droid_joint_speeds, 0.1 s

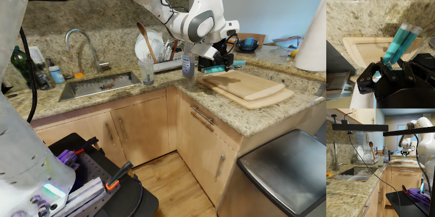R joints -5 37 -16 -89 16 155 0, 780 -266 294, 47 -18 -87, 47 88 7, 56. Camera 49 -433 513, 66 52 -55, 59 -81 -6

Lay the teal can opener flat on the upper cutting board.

[-0.11, 0.41, 0.00, 0.51, 0.01, -0.09, 0.08, 0.82]
